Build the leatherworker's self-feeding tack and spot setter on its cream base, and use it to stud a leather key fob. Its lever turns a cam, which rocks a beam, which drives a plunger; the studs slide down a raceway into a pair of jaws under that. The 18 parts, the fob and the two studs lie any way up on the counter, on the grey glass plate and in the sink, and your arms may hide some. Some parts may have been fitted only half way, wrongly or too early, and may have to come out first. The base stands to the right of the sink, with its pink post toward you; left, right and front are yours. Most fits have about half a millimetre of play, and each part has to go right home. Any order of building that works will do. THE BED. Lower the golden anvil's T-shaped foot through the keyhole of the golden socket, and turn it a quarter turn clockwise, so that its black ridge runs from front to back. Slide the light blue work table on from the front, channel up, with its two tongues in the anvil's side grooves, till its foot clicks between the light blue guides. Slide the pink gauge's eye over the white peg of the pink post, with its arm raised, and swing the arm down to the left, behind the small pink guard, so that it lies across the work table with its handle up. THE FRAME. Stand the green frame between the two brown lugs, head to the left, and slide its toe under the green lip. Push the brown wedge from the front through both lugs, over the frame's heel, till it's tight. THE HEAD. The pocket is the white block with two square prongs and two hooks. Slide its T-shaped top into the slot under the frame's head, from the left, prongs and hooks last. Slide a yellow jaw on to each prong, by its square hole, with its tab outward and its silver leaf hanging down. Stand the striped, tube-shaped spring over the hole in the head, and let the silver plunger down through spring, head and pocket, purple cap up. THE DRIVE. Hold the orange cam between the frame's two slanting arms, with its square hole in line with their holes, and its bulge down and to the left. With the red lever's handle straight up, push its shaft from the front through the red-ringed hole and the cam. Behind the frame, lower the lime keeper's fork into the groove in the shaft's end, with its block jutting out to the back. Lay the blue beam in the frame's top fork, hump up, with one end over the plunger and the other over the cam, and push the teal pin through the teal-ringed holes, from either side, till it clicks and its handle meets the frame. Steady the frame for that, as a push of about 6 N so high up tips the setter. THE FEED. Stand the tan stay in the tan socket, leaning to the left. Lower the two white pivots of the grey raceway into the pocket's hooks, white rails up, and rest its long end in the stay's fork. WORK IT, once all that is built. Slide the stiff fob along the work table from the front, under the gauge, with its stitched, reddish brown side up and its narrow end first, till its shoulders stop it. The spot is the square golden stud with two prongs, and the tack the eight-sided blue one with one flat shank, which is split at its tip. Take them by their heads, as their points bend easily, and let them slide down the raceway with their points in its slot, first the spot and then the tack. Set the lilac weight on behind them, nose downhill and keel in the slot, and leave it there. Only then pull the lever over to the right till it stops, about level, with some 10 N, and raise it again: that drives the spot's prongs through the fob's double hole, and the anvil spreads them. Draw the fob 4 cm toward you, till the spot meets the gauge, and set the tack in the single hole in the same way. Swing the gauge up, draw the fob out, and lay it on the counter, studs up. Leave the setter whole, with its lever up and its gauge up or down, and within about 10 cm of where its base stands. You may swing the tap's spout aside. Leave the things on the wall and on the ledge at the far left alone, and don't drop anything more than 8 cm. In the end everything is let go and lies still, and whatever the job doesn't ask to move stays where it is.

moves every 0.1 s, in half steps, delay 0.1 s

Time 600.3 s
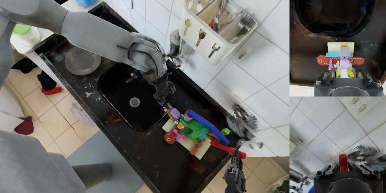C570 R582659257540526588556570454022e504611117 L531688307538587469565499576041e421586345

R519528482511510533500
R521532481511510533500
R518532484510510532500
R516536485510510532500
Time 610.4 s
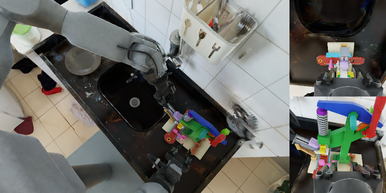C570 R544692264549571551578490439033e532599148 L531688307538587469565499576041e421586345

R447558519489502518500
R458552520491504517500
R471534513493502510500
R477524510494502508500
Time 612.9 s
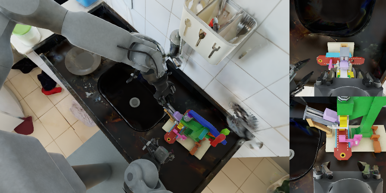C570 R526711268533587538576500435073e542598175 L531688307538587469565499576041e421586345

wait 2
R512508516
R524514529
R526512531
R516514523501500501500
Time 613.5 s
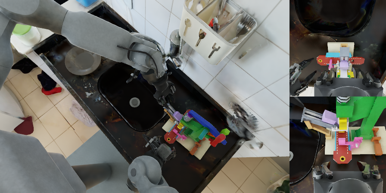C570 R529713271533587538575500434073e543599177 L531688307538587469565499576041e421586345

R512518519
R512520513
R509516513
R507512513
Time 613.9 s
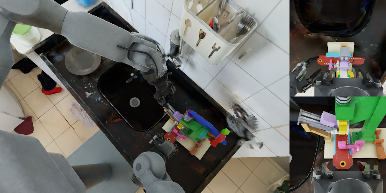C570 R531716274532587538575501434073e543600179 L531688307538587469565499576041e421586345

R505508512
R504504507
R503506506
R504508507
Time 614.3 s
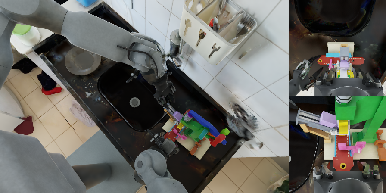C570 R532718275532587538575501434073e543600181 L531688307538587469565499576041e421586345

R503510509
R503508506
R500504506
hold
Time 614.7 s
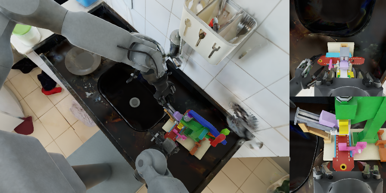C570 R533719276532587538575501434073e544601182 L531688307538587469565499576041e421586345

hold
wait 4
R500500500500500500460
R500500500500500500460
R500500500500500500460
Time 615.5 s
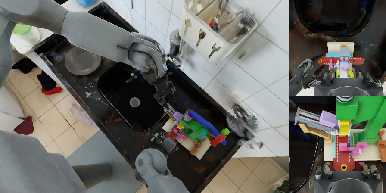C570 R533719276532587538575501434060e544601183 L531688307538587469565499576041e421586345

R500500500500500500460
R500500500500500500460
R500500500500500500460
hold
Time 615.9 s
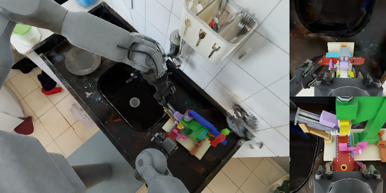C570 R533719276532587538575501434056e544601182 L531688307538587469565499576041e421586345

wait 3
R492500488
R482500478
R485502481
R487500483
R485500481
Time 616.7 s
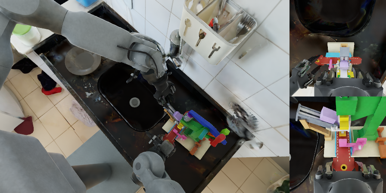C570 R531719274532587538575501434056e544601181 L531688307538587469565499576041e421586345

R482500481
R489500488
R493500490
R492502488
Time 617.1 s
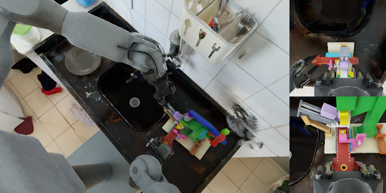C570 R528719271532587538575501434056e543601180 L531688307538587469565499576041e421586345

R491502487
R491500487
R491500487
R490500490
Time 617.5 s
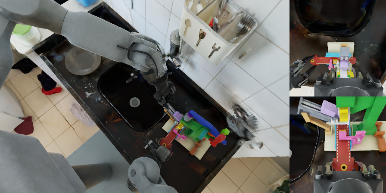C570 R527719269532587538575501434056e543602179 L531688307538587469565499576041e421586345

R495500494
R497500497
hold
hold
R500500497500500500519
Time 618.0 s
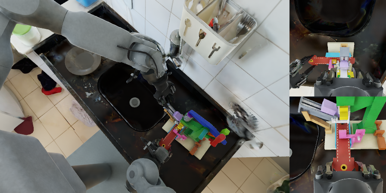C570 R526719269532587538575501434056e543602178 L531688307538587469565499576041e421586345

R499500499500500500519
R500500500500500500517
R500500500500500500505
hold
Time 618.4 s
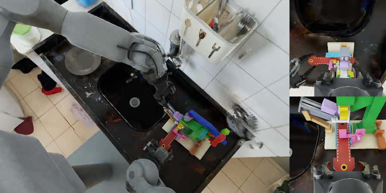C570 R526719268532587538575501434073e543602178 L531688307538587469565499576041e421586345

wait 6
R497488494
R492476488
R485456481
R480444475
